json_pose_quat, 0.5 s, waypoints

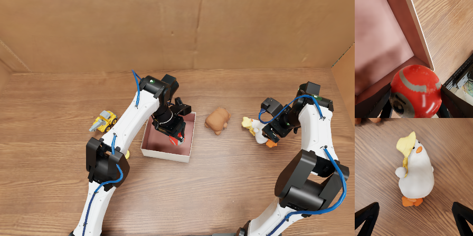R 391 -404 127, 20 8 -98, 67 -73 7, 93. L 354 -38 139, -31 -37 -88, -52 -71 48, 48. Camera 51 -33 903, 44 -1 -90, -2 -100 0
{"right": {"position": [0.391, -0.404, 0.127], "rotation": [0.003, -0.925, -0.364, -0.107], "gripper": 0.093}, "left": {"position": [0.354, -0.038, 0.139], "rotation": [0.231, 0.919, -0.304, -0.093], "gripper": 0.048}}

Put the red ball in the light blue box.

{"right": {"position": [0.399, -0.403, 0.091], "rotation": [0.002, -0.926, -0.361, -0.108]}, "left": {"position": [0.346, -0.042, 0.096], "rotation": [0.248, 0.909, -0.311, -0.126], "gripper": 0.043}}
